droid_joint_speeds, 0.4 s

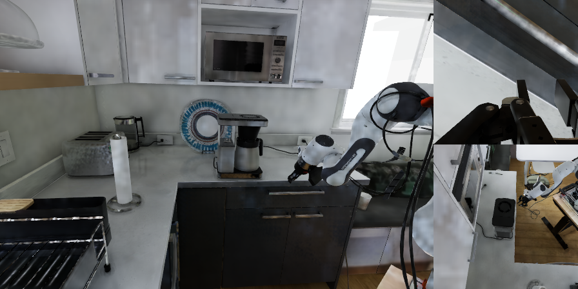R joints -45 32 10 -113 -70 181 28, 627 -335 210, 51 -28 -82, 3 95 -30, 28. Camera 62 627 716, 76 -58 -30, -60 -80 3

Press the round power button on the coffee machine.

[-0.49, 0.19, 0.62, 0.09, 0.17, -0.04, -0.98, 0.68]
